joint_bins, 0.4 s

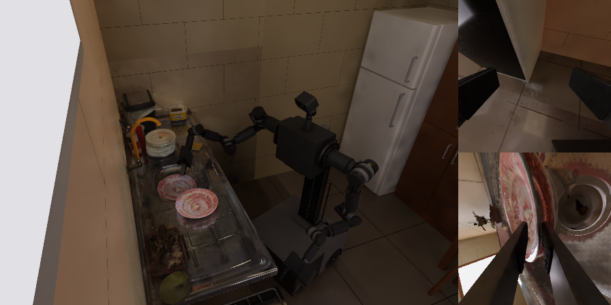R joints 150 -70 87 63 56 -80 -130, 685 -421 5, 63 57 -53, -39 -35 -85, 15. L joints -78 -90 106 -101 20 45 -23, 563 396 -287, 73 0 -68, 0 -100 0, 86. Torso joints 503. Base. Head -12 30. Camera 1353 925 1175, -50 -65 -56, -79 61 0

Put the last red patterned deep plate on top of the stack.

129 136 126 136 129 115 134 40 128 128 128 128 128 128 128 255 128 128 128 128 128 128
